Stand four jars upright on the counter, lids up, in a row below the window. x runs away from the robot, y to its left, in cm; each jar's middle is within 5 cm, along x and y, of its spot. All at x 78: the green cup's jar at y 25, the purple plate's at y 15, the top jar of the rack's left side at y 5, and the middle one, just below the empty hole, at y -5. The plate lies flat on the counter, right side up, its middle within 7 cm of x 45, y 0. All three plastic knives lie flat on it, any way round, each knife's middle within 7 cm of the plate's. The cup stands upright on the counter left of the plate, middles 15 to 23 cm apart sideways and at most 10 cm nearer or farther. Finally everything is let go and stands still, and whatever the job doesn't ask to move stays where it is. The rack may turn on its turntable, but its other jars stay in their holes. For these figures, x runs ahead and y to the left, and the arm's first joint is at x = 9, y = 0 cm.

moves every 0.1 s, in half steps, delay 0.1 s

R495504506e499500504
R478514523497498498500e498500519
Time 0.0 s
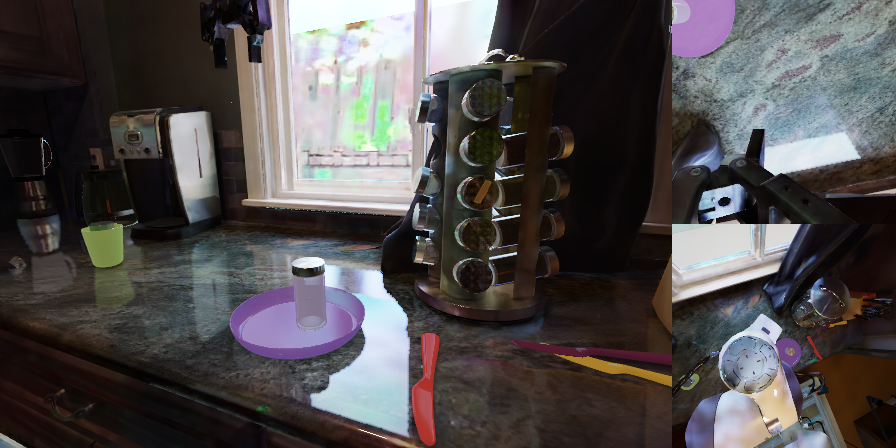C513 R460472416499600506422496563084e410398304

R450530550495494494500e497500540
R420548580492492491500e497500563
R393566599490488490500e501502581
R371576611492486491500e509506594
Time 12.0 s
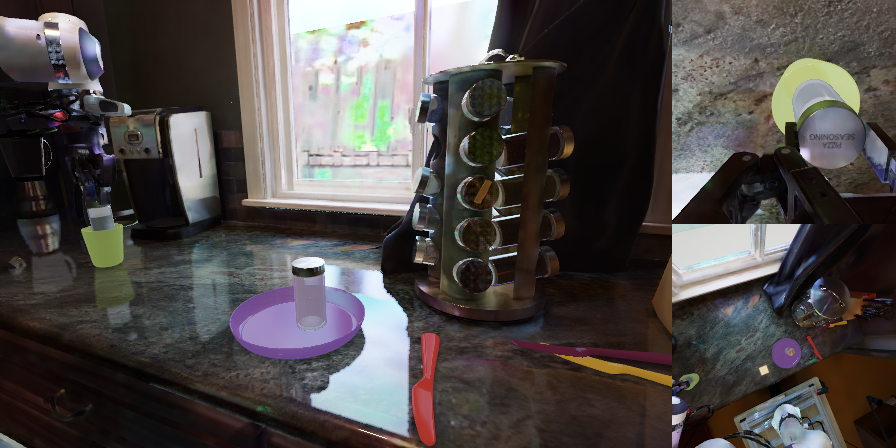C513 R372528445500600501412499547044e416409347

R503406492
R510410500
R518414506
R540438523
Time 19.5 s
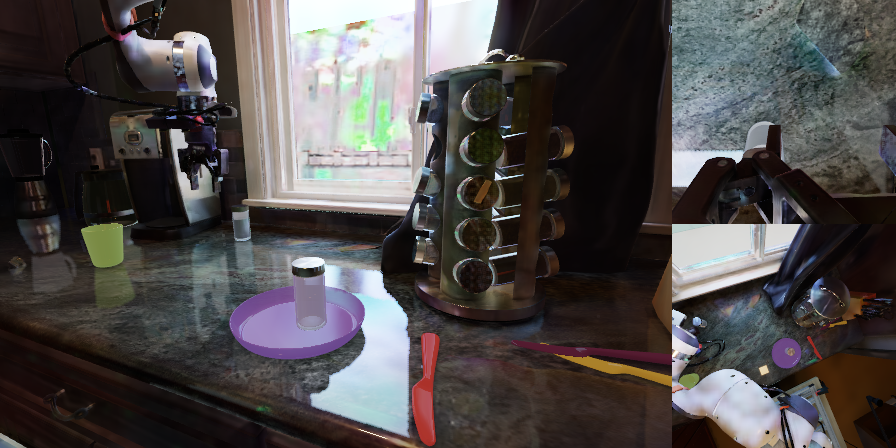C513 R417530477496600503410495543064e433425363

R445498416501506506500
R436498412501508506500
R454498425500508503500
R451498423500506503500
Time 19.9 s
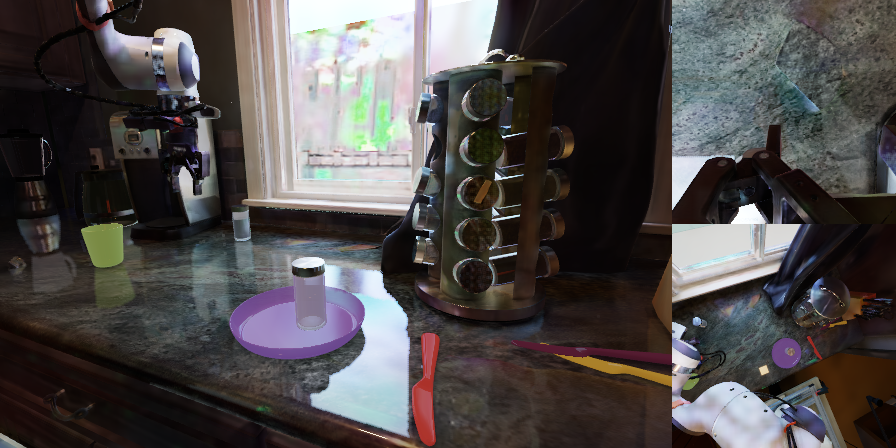C513 R409530471494600503410493543064e431420359

R447498420500506503500
R436500412501506506500
R455500426500508503500
R455498424500508503500
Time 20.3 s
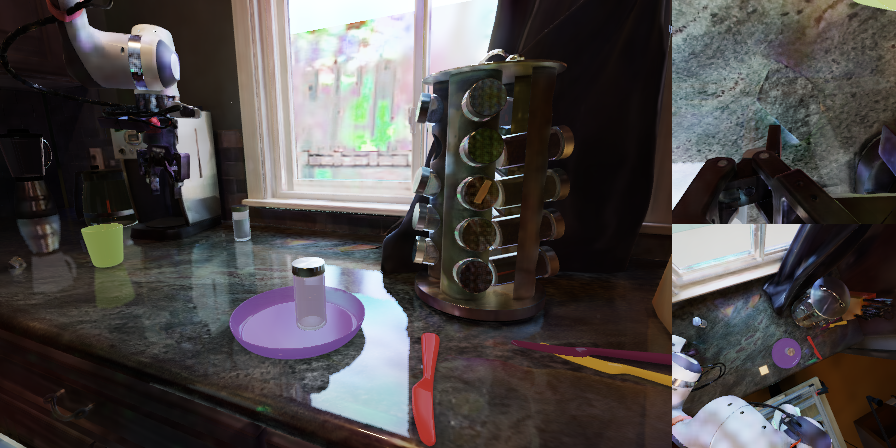C513 R399530462492600504410491543064e428415354

R452498421500508503500
R446500419500508503500
R459500429502508501500
R465500434502508501500
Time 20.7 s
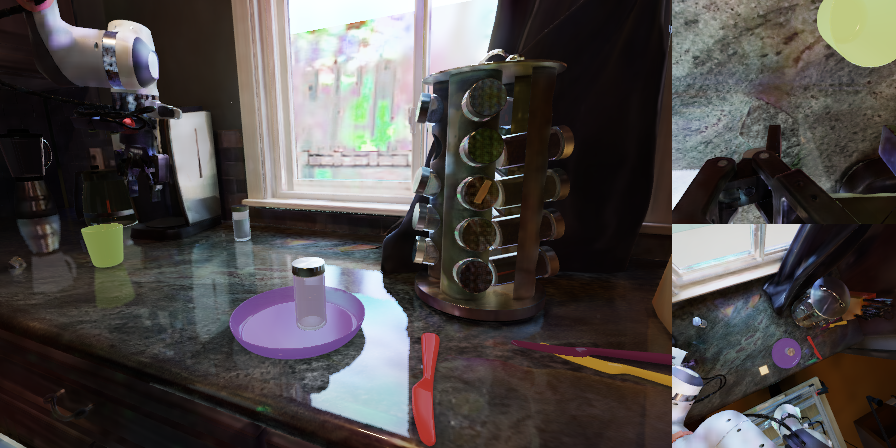C513 R390530455490599504410489543064e424412350

R473500440502508501500
R475502444500506500500
R480502447500506500500
R485502454500508500500
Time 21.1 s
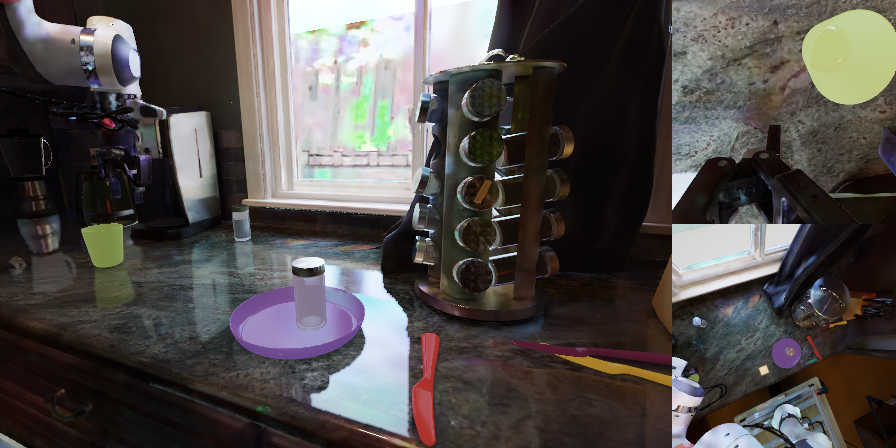C513 R385530450489599505411488543064e422409346

R488502459500508500500
R492502461500508500500
R490502463499508502500
R490502463499508502500
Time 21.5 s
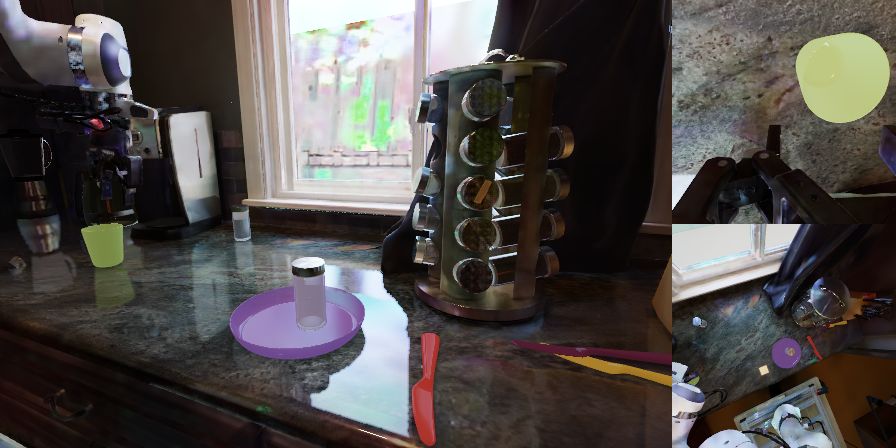C513 R381530447489599506411487543064e420408344

R492502464500506500500
R497502468500506500500
R502502471500506500500
R504502475500508500500
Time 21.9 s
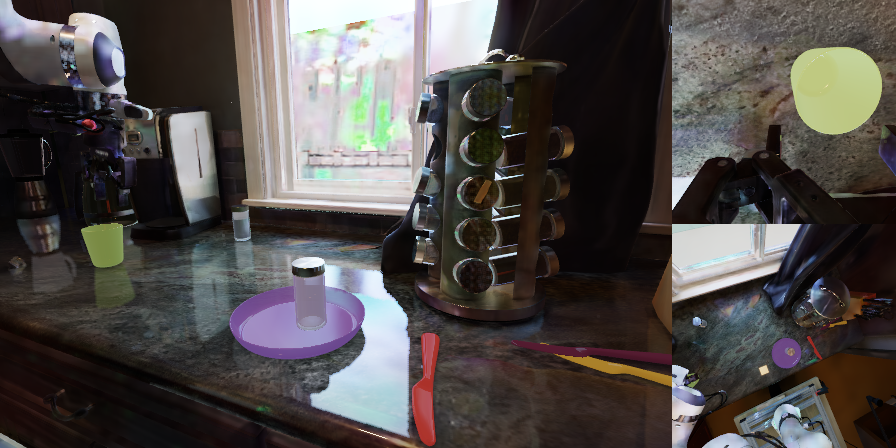C513 R379530445488599506411487543064e419407343

R507502478500508500500
R507502478498506499500
R507502478498506499500
R506500479
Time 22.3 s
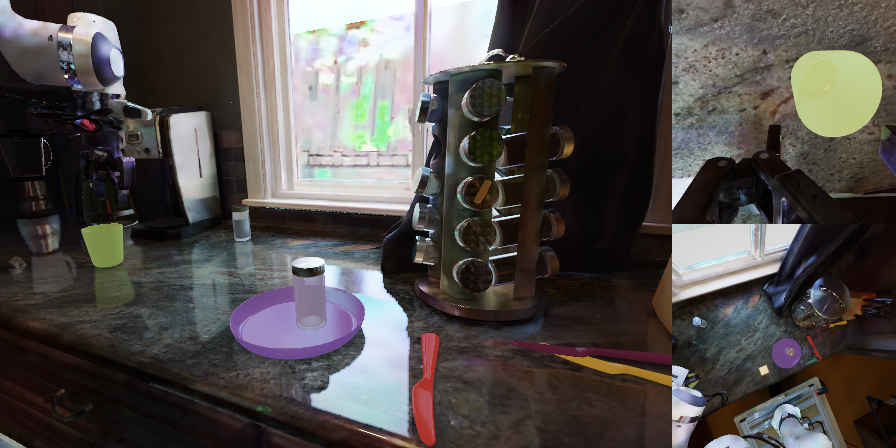C513 R379530445488599506411487543064e419407343

R505498486
R503498492
hold
hold
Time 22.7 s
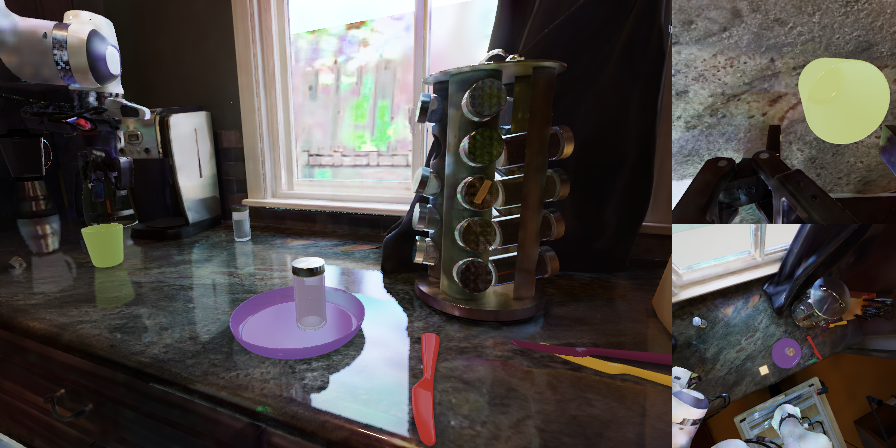C513 R380530442489599506412488545064e418406340

R498502503
R498502503
R498502503
R498502503
R498502503
R498502503
R498502503
R498502503
R500518500499500502481
R502532497499500502481
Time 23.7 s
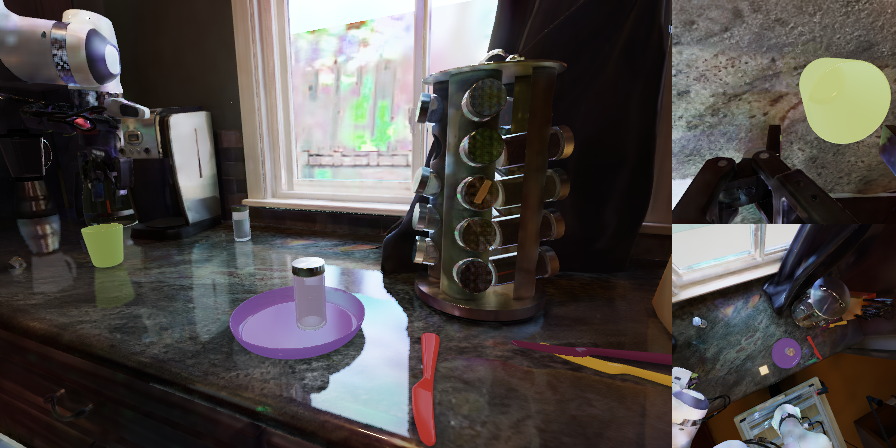C513 R380530442489599506412488546064e418406340

R505548494500500500484
R509558492500500500493
R510548493
R506546495
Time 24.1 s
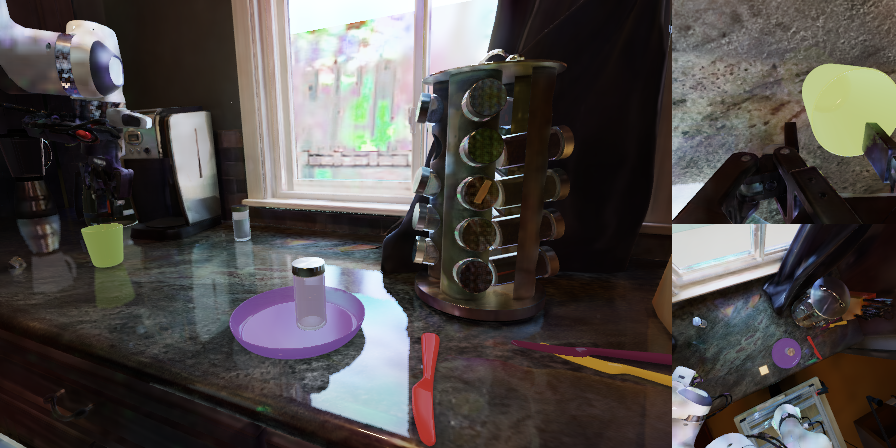C513 R380535441487599506412486546045e419407343

R504540498
R503536500
R500534500
R499530502
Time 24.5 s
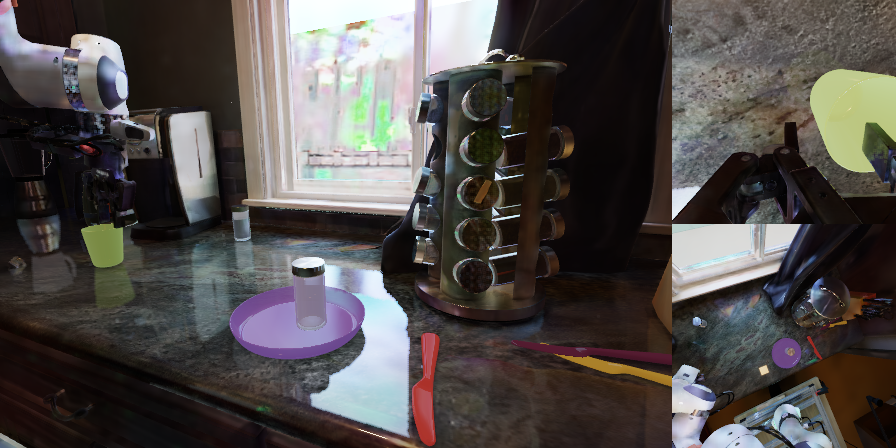C513 R381541440487599505412486546045e421409346

R499528502
R500526503
R500526503
R500526503
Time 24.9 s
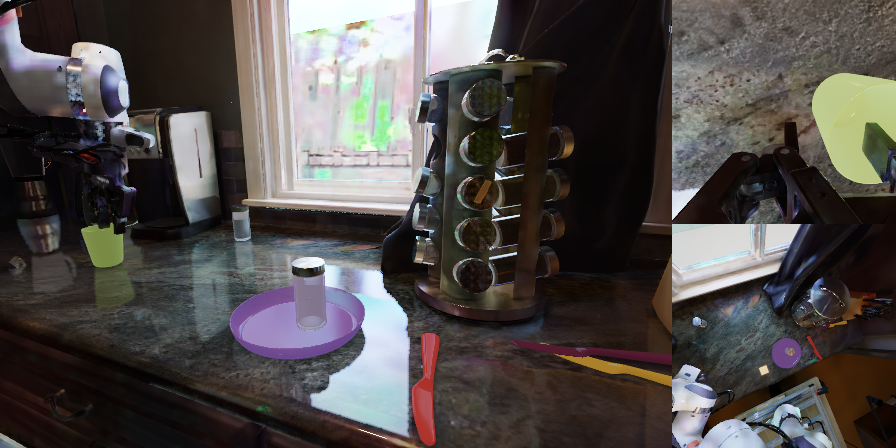C513 R380544440487599505413486546045e422410348

R500522503
R500516503
R502510504
R502508504
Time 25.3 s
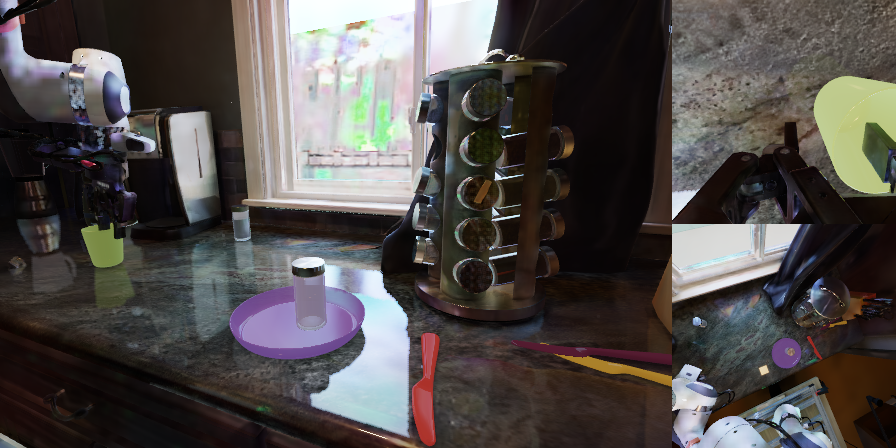C513 R380546440487599505413486546045e423411349

R504506505
R502504504
R500502503
hold
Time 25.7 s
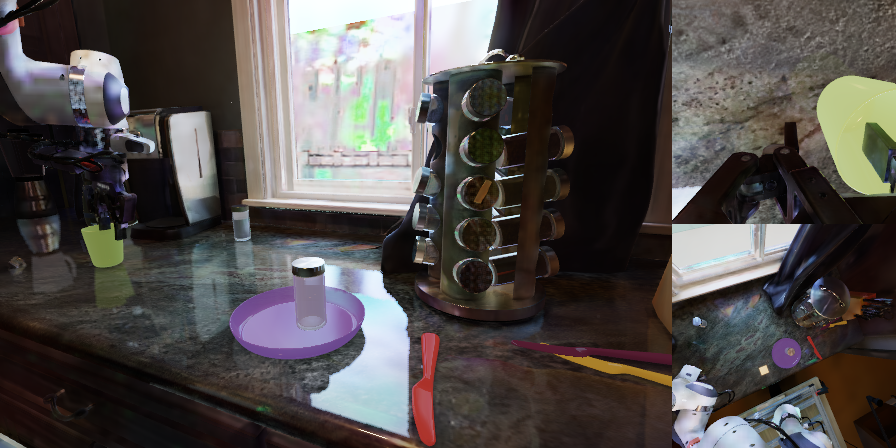C513 R380547440488599506412487546045e422411350

hold
hold
hold
hold
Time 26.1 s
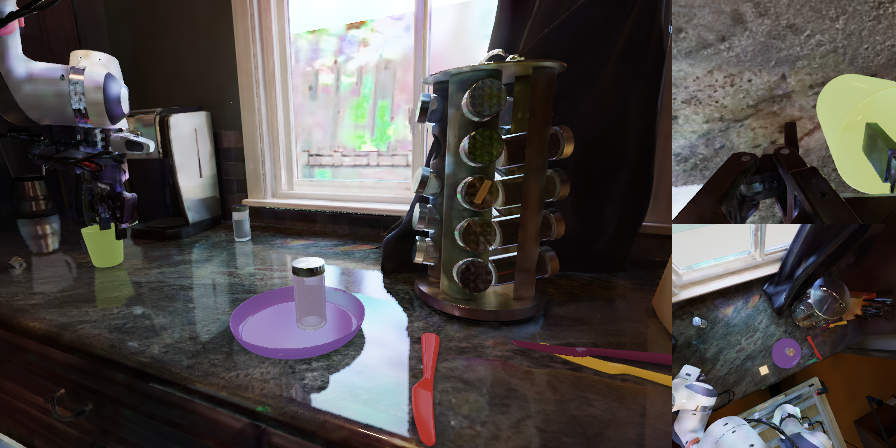C513 R380547440489599506412487546045e422411350

R500502500500500500460
R500500500500500500460
R500500500500500500460
R500500500500500500468
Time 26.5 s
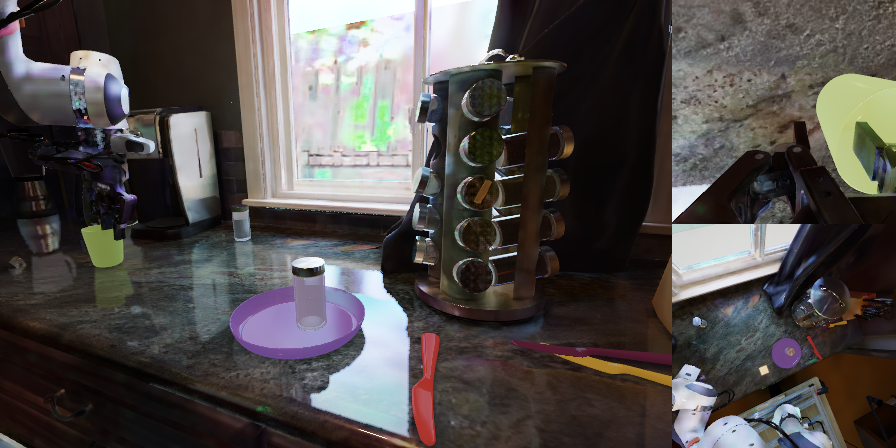C513 R380547440488599506412487546033e422411350

R500500500500500500476
R500500500500500500485
R500500500500500500494
hold
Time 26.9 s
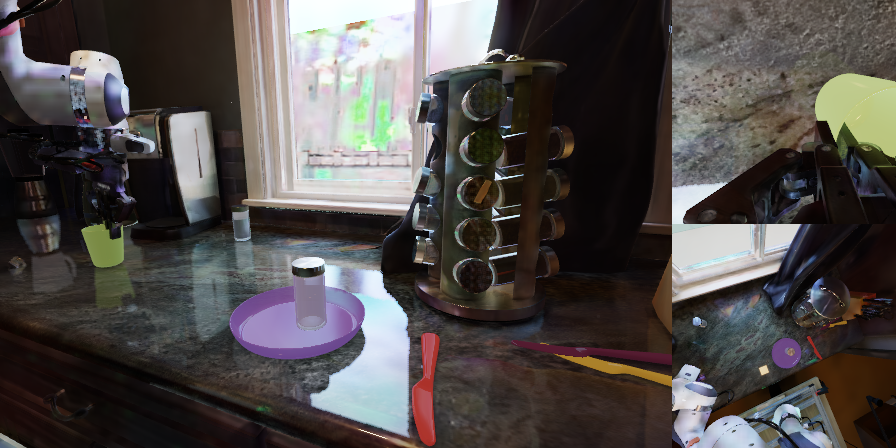C513 R380547441488599506412487546004e422411350

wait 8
R501482498
R502462497
R523446480
R546432459
R571442439
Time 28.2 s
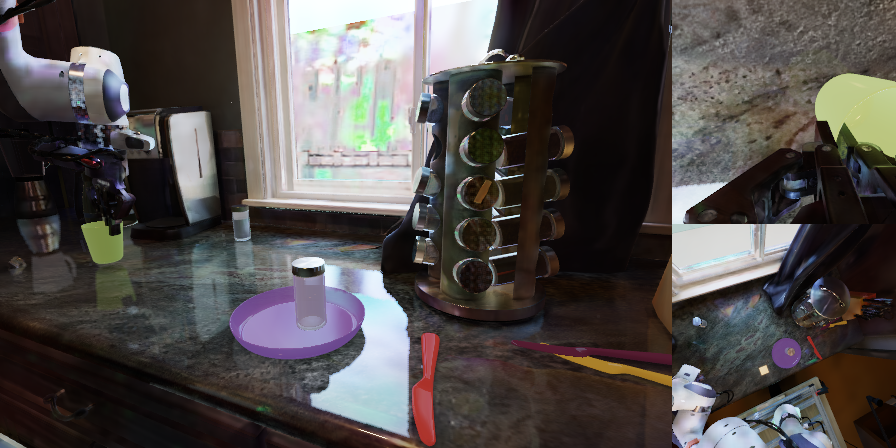C513 R380544441487599506413486546003e422410348

R587458421
R593476410499498494497
R569486425499498494497
R568490426500498493497
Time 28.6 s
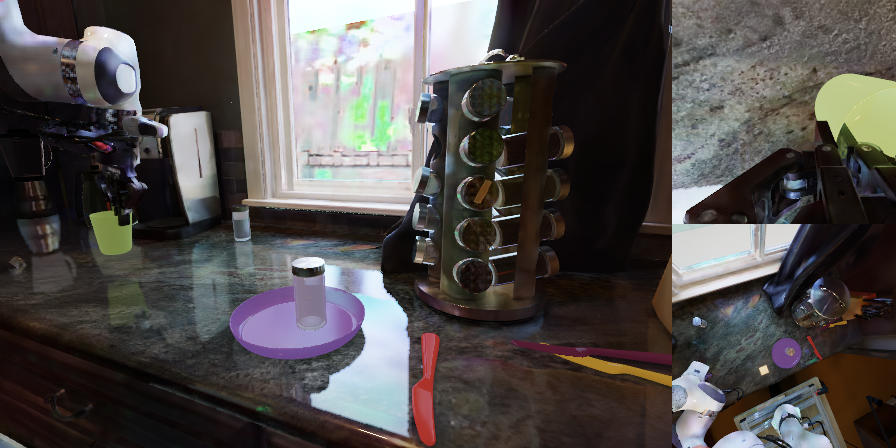C513 R390539435486599506413485547003e419405338

R568490426501498496497
R571490429
R581488426502498494497
R586488422502498494497
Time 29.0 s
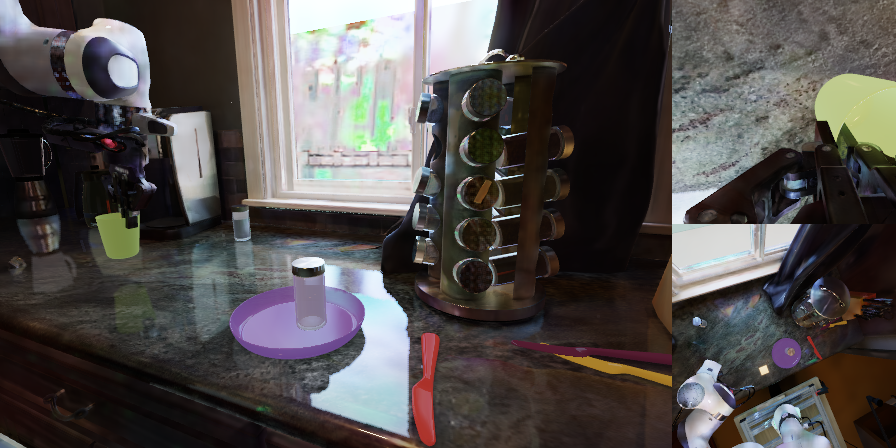C513 R398538427486599505413485547003e414402331

R575488431502498494497
R576488429502498494497
R577488428
R560490440
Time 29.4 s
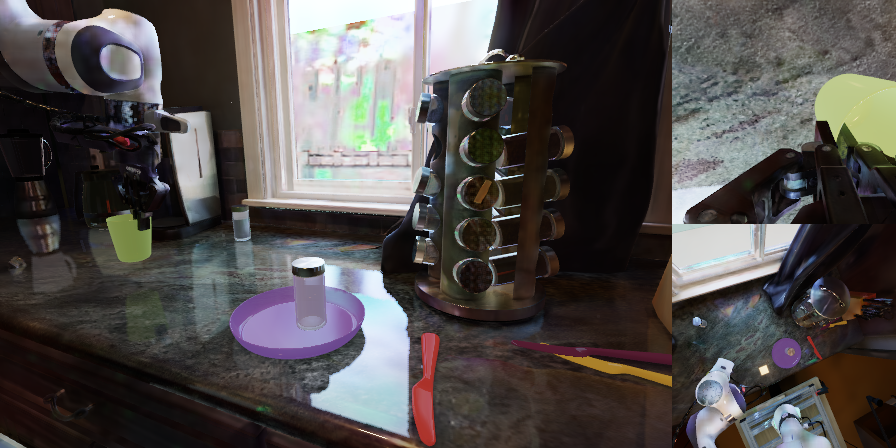C513 R408538419487599506413485546003e409400324

R556496442
R549500444
R540502453
R533512460
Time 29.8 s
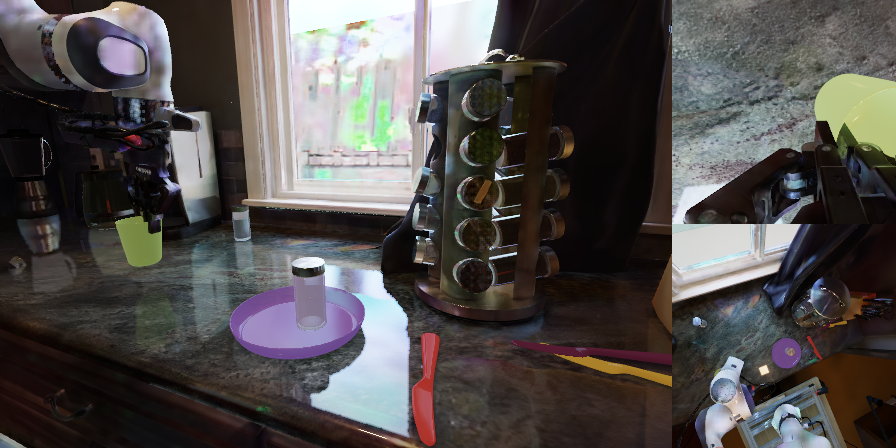C513 R416538413488599506412486546003e406400320

R524520468
R519522474
R516524482
R514526488
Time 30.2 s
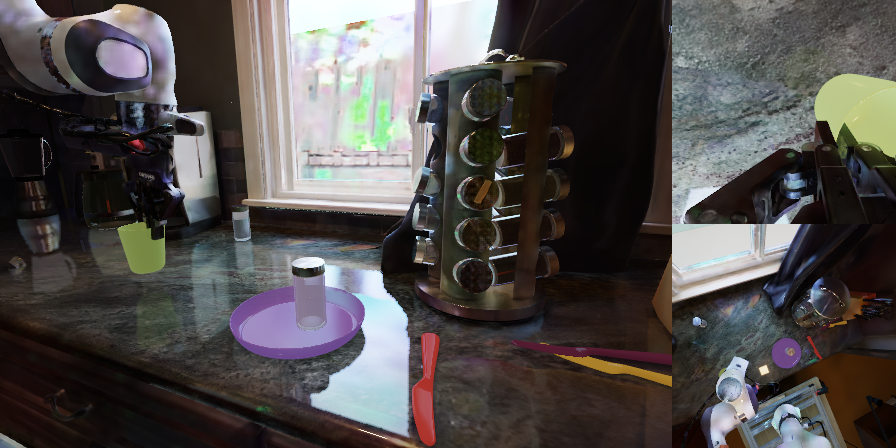C513 R418540410489599505412487546003e406400319

R512528491
R512528491
R512528491
R512528491
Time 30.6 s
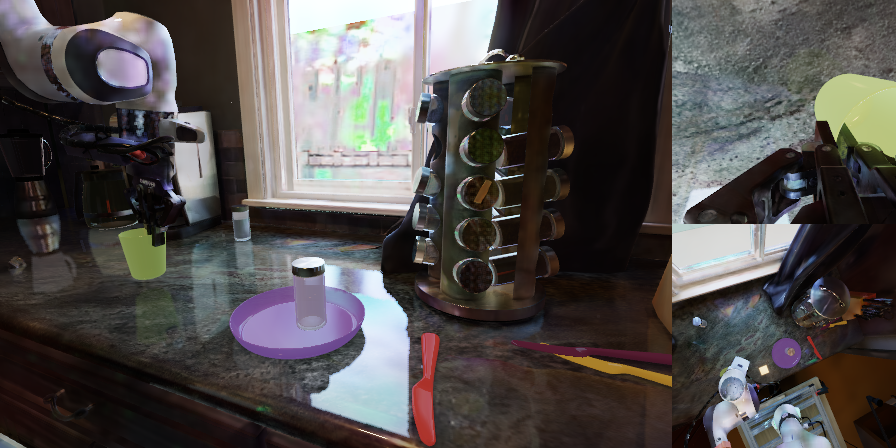C513 R418543409488599506413487547003e408400321

R512524491
R512518491
R510512493
R510508493
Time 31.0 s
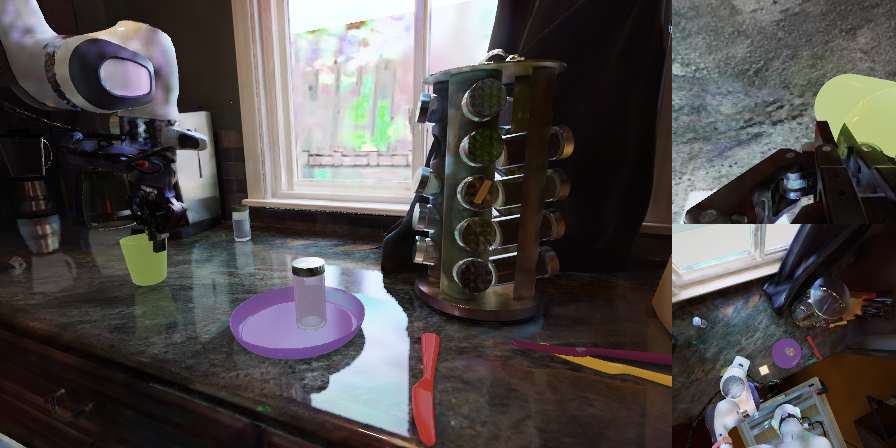C513 R418546409488599506412486546003e410400323

R510506493
R510504493
R508502493
R505500496
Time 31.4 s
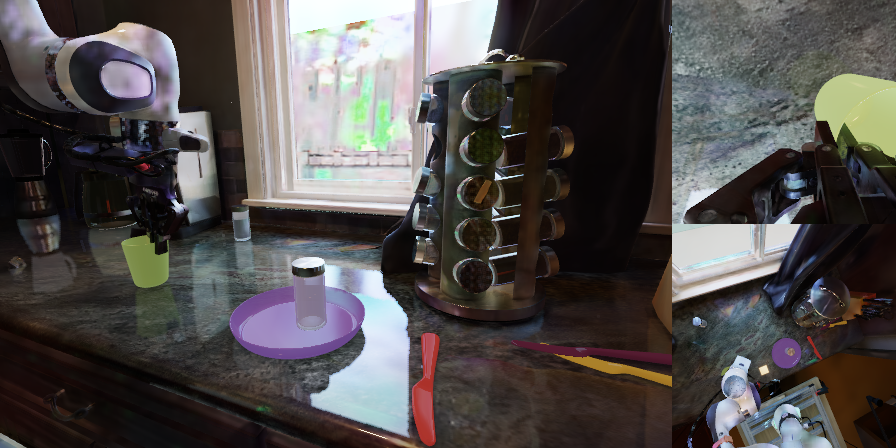C513 R419546409488599506412487546003e411400324

hold
hold
hold
hold
R500498500500500500540
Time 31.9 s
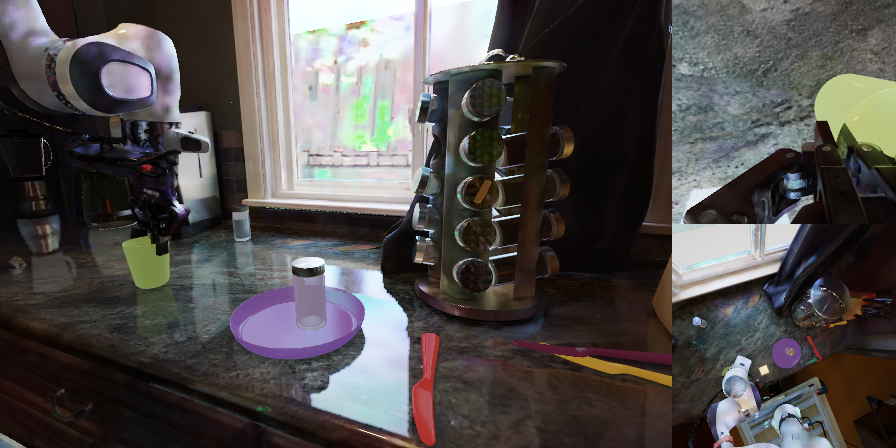C513 R420547408488599506412487545003e411400324

R500498500500500500540
R500496500500500500540
R500496500500500500540
R501478498500500500540
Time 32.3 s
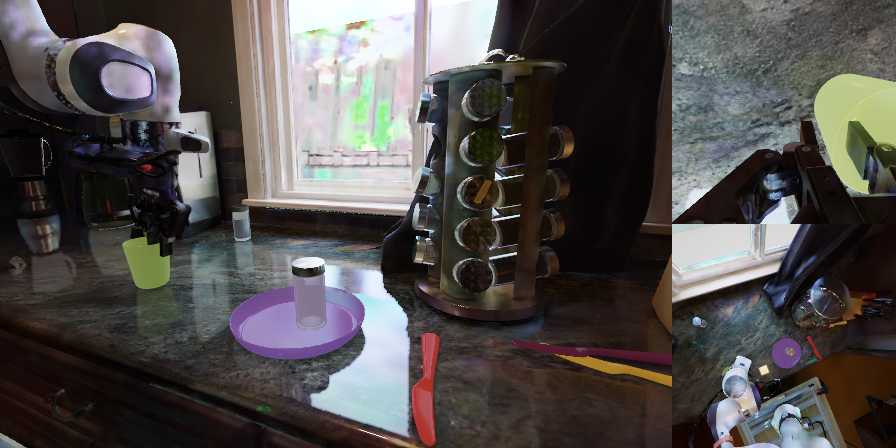C513 R420547409488599506412487545027e410400323

R502462497500500500535
R505442494497502500526
R506428492497502500518
R517422488499502502510
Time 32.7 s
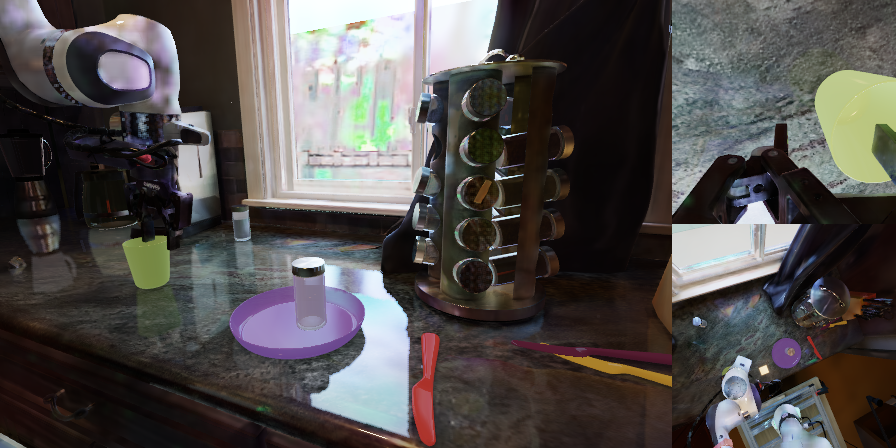C513 R421543408489599506412488545060e407400320

R525424484
R542438471499500502500
R554454461
R545472464499500502500
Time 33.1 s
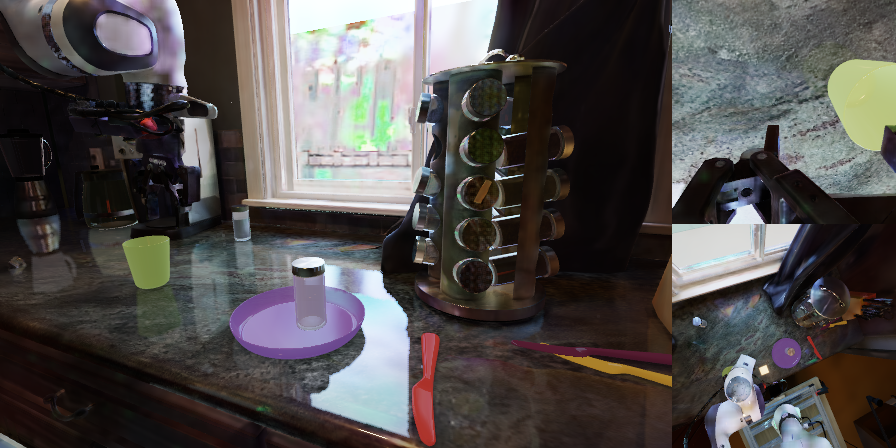C513 R427533406491599506412489546066e400400312

R552484457
R562488451496500499500
R571490446
R579488445
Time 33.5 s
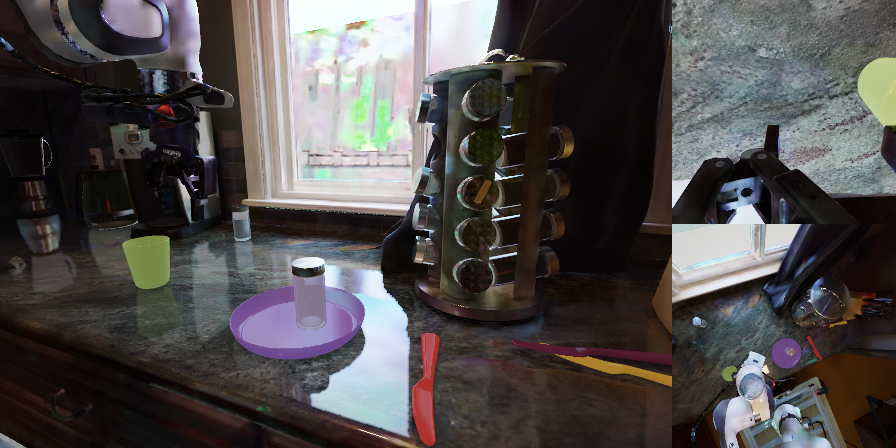C513 R436530401492599506412490546066e398400308

R581488443494500498500
R581488443
R581488443494500498500
R581488443
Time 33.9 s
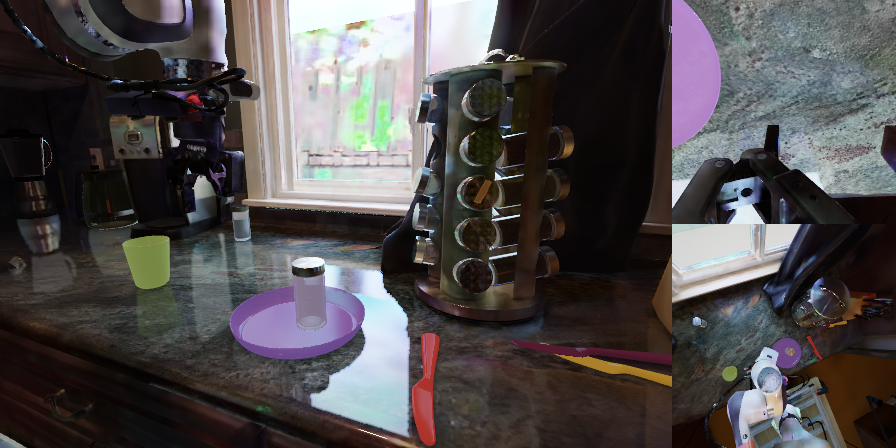C513 R449529394493600505412492546066e398400307

R581490443494498498500
R581490443
R579490445496498499500
R579488445496500499500
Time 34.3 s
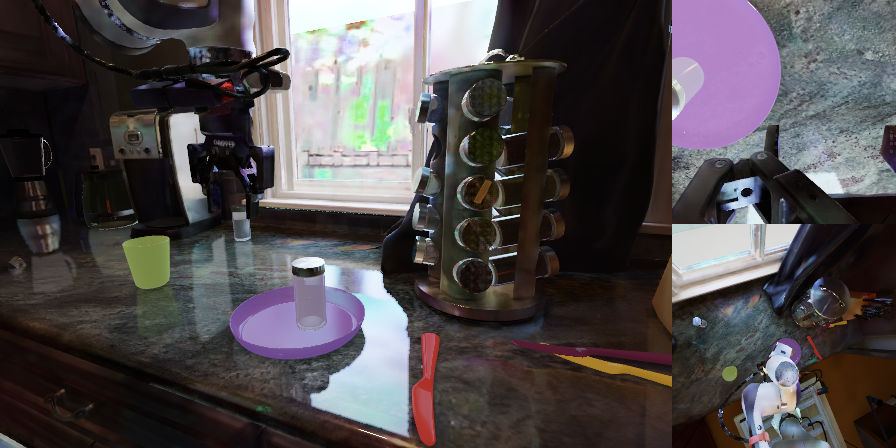C513 R462528386496600504411495546066e398400307

R580488447496500499500
R581488449
R576488455496498499500
R558490469
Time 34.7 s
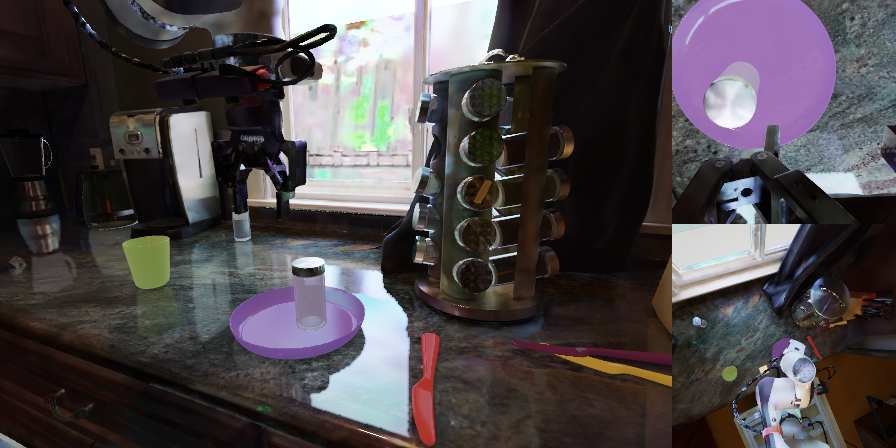C513 R473527379498600503411497546066e399399307

R549494474
R543496480
R542498481495500504500
R539500484
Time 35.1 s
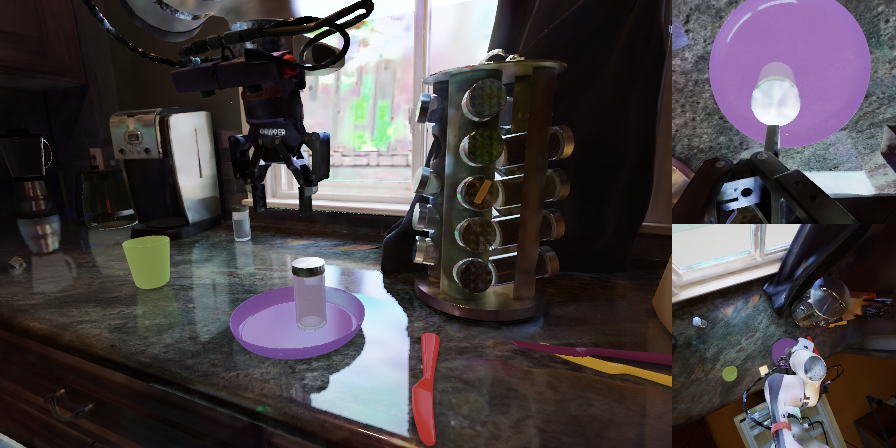C513 R481525373501600502411499546066e400399307

R532502487
R528502489496500505500
R526502489496500505500
R524502491
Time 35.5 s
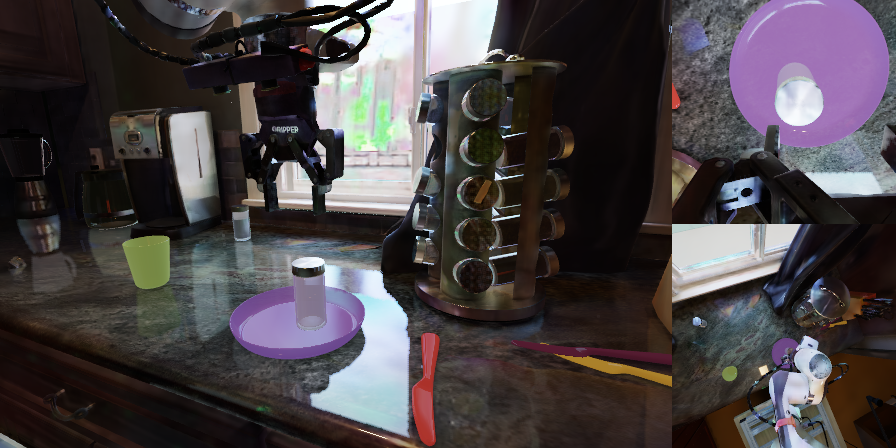C513 R486524371501600502411500546066e402399308

R524502491
R523502492
R519504494498498506500
R515504496498498506500
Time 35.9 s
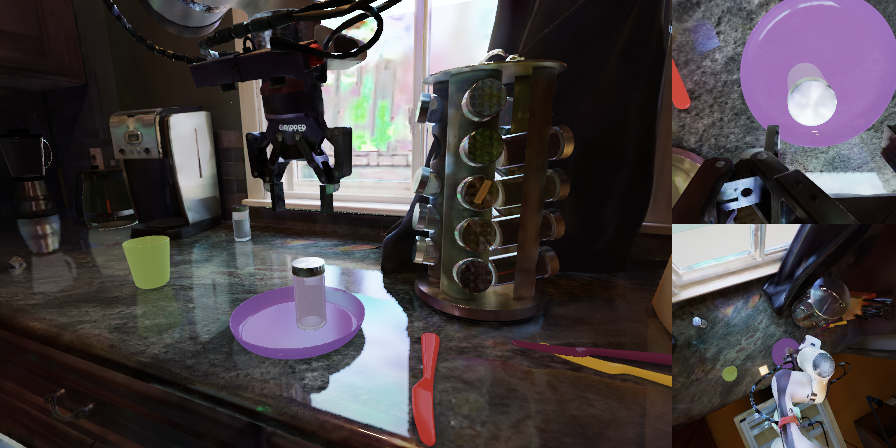C513 R488524369502600501411501546066e403399308

R511504498498500506500
R510504500
R507504500
R507504500
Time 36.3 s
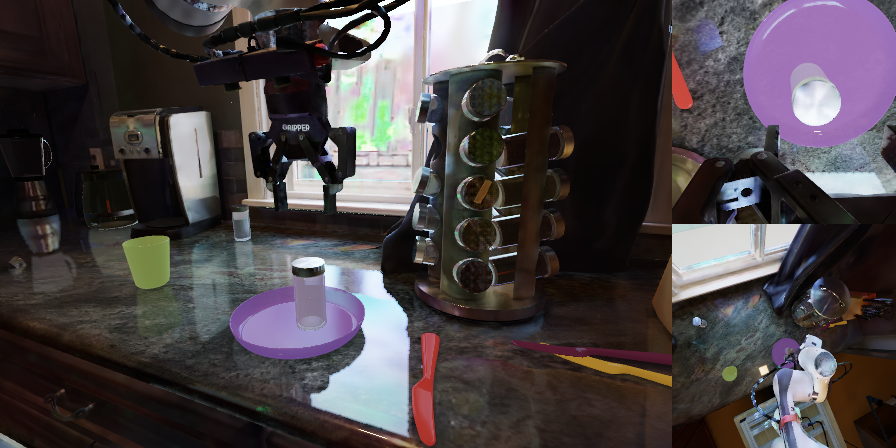C513 R489524369501600501411500546066e404399309

R504504501
hold
hold
hold
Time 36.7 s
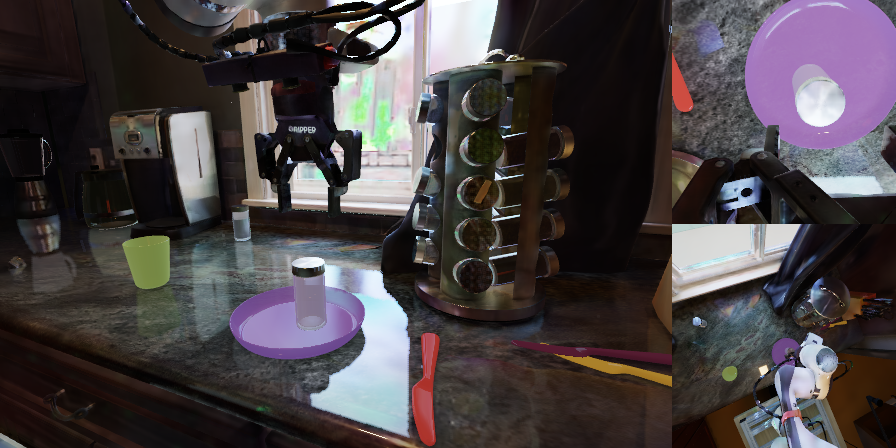C513 R490525369499600501411499546066e406399310

R497498500
R497498500
R497498500
R497498500
R497498500
R497498500
R497512500
R496528499
R496546499
R497560500
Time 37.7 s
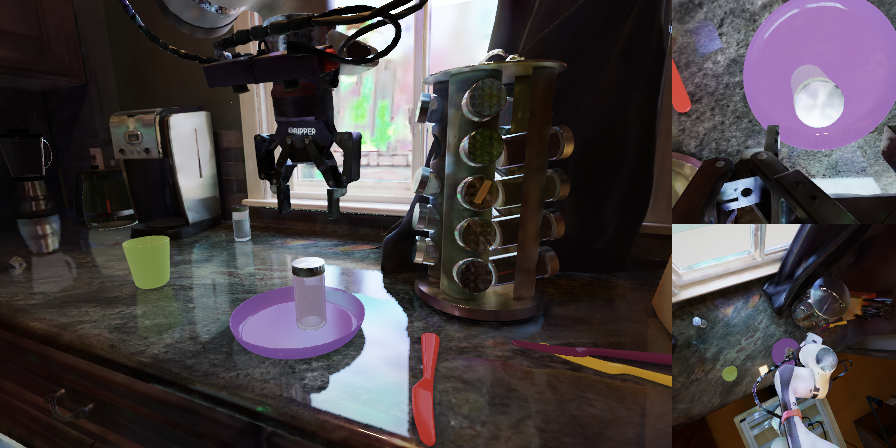C513 R490525369498600500411498546066e407399310

R499568502
R499570502
R499552504
R499548504
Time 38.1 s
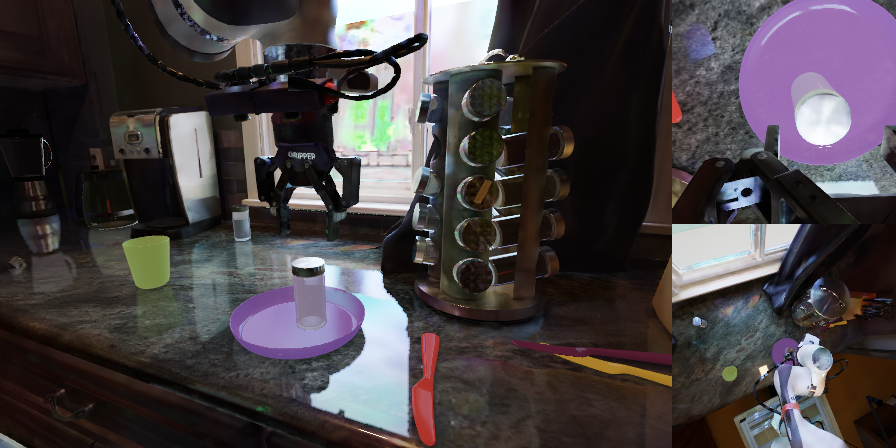C513 R489533368498600500411498546066e412399312

R501542506
R501538506
R499536504
R499534504
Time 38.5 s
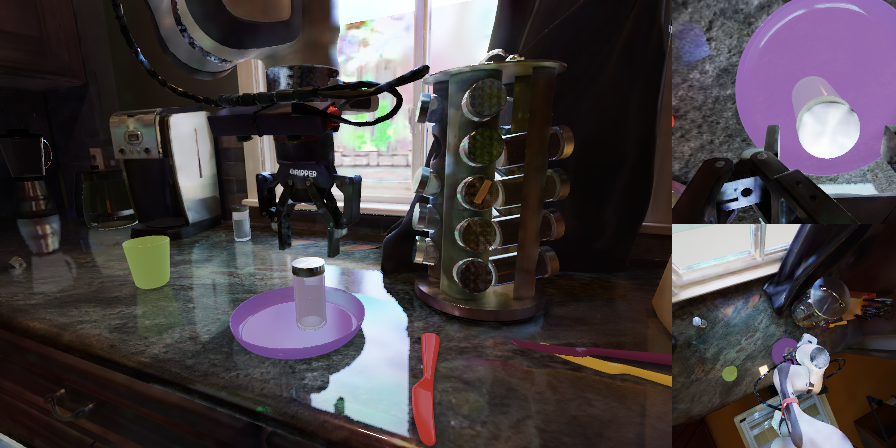C513 R489538369498600500411498545066e416399314

R499532504
R499528504
R499528504
R499528504
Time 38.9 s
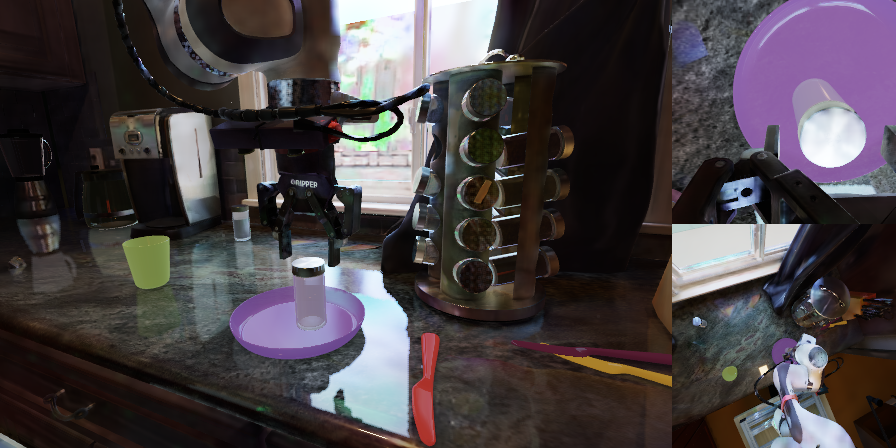C513 R489541369498600500411498545066e419399316

R498524503
R499520502
R499514502
R499510502
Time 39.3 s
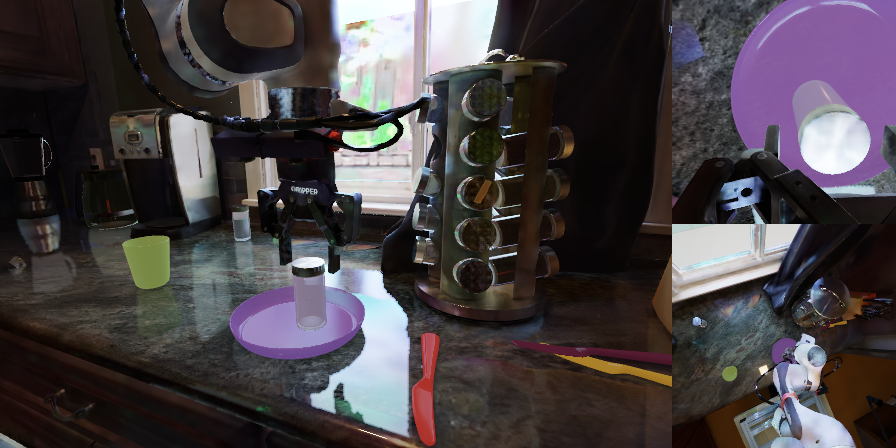C513 R489543369497600500411498545066e420399316

R499510502
R499510502
R499508502
R500506500
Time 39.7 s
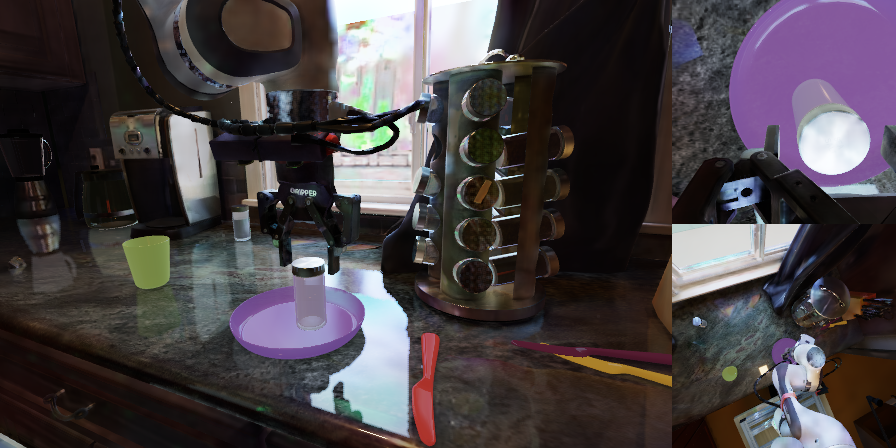C513 R489544369498600500411498546066e421399317

R502504497
R504500495
R502500497
hold
